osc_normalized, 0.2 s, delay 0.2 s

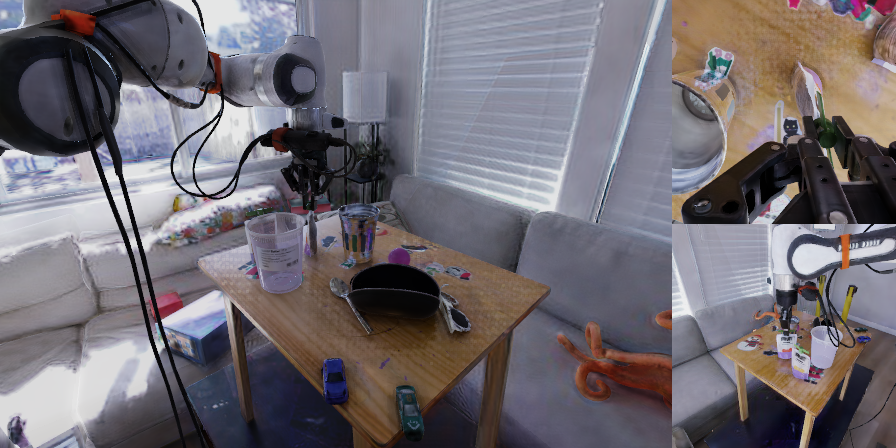R 628 137 128, -2 -1 -100, -43 90 0, 18. Camera 133 -456 400, 64 66 -39, 71 -71 -2

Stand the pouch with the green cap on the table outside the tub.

[0.002, -0.002, 0.006, 0.000, 0.000, 0.000, 1.00]
